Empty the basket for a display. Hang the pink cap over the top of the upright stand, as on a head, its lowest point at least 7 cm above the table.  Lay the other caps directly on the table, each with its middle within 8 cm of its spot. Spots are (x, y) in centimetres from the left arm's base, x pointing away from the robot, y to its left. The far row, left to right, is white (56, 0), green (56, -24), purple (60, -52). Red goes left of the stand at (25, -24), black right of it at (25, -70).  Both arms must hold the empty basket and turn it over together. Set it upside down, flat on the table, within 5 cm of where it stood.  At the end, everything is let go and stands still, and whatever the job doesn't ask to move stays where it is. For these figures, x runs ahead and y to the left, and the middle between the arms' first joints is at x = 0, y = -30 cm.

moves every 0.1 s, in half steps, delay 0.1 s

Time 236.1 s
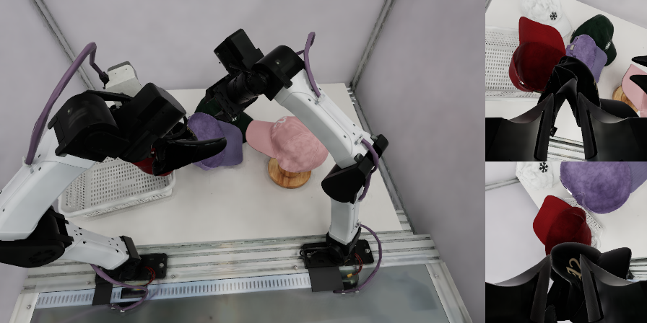C557 R472627376459576551559564451039 L442617351480550584593481533030

R508454481532446501500 L496506500
R508448479536444501500 L498504500
R508444479540444501500 L498504500
R506444480542444502500 L500504498
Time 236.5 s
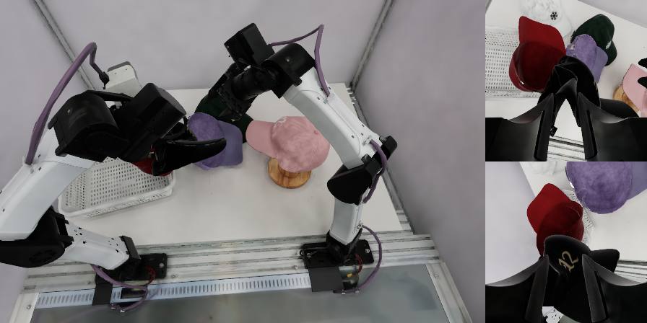C557 R473624374450572548569567471044 L442618351480550584593482533030

R508450483544444502500
R507450485544446502500
R507452485546446502500
R507448485548448502500
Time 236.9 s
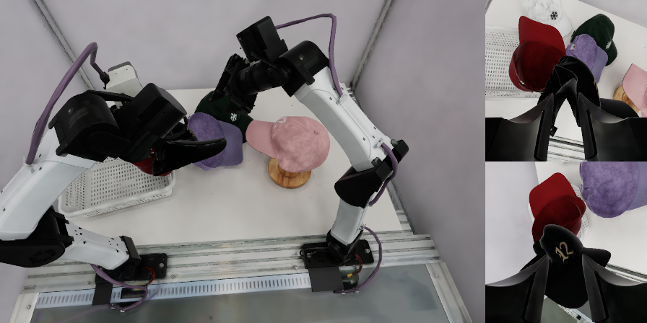C557 R475619373440566546573568498044 L442618351480550584593482533030

R508454483550448500500
R510456483550450500500
R511462483550450500500
R511468485550450498500
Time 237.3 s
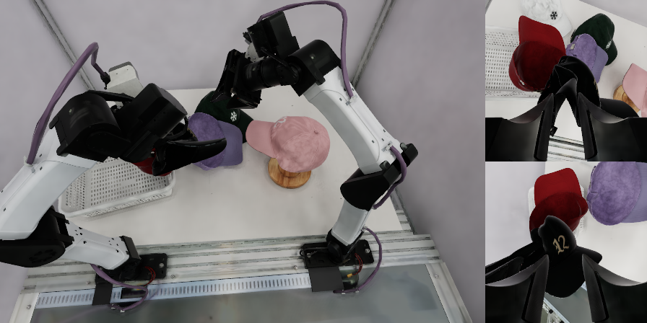C557 R477616371432560543572564525044 L442618351480550584593482533030

R511474487550448498500
R509480485550448496500
R509488485550448496500
R509492485551448494500
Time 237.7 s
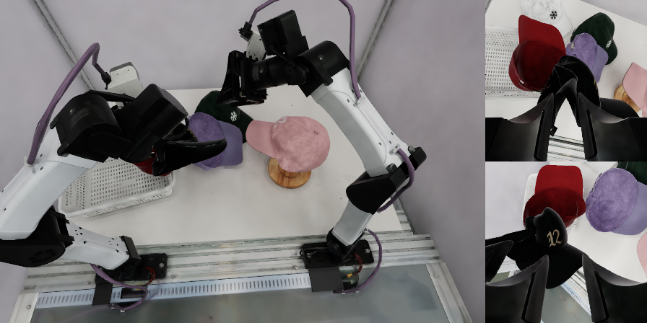C557 R480616370426556537567555550044 L442618351480551584593483532030

R509496485549446496500
R509498487549446496500
R509508485547444496500
R510514483547444496500
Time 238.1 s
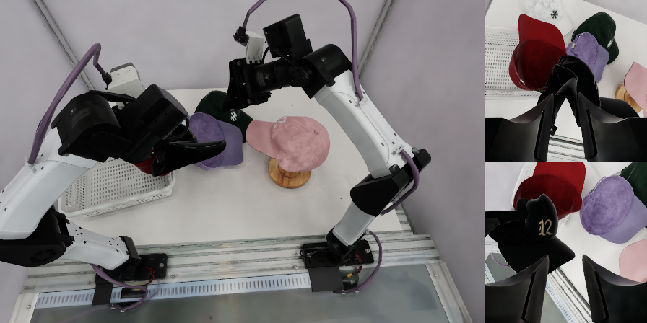C557 R482619369422555530557542571044 L442618351480551584593484532030

R508518481547444496500
R510520481546442498500
R508520481546442500500
R508520481544442502500
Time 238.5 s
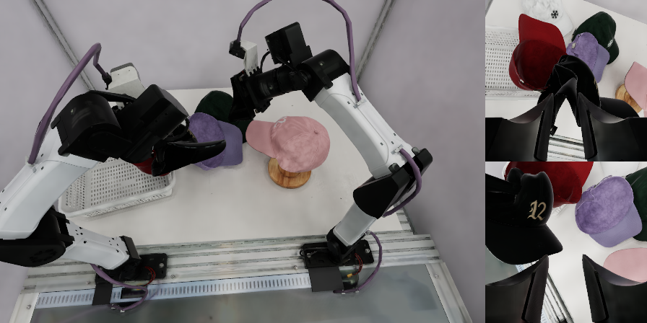C557 R485626367419556518538526589044 L442618351480551584593484532030

R508522479544442504500
R506520476544440506500
R506520474543440510500
R506518472543442512500
